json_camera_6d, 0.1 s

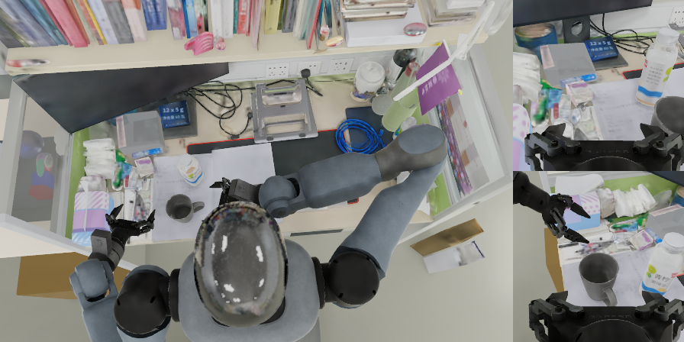R -152 100 1174, -70 13 70, 18 -92 35, 103. L -369 113 1233, 16 -54 83, 98 15 -9, 103. Camera 1299, -1 -34 -94
{"right": {"position": [-0.152, 0.100, 1.174], "rotation": [-0.691, -0.370, -0.621, 0.182, -0.921, 0.345], "gripper": 0.103}, "left": {"position": [-0.369, 0.113, 1.233], "rotation": [0.080, -0.830, -0.553, 0.984, 0.154, -0.090], "gripper": 0.103}}

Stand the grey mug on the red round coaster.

{"right": {"position": [-0.184, 0.114, 1.190], "rotation": [-0.694, -0.383, -0.610, 0.215, -0.918, 0.333], "gripper": 0.103}, "left": {"position": [-0.369, 0.113, 1.233], "rotation": [0.080, -0.830, -0.553, 0.984, 0.154, -0.090], "gripper": 0.103}}
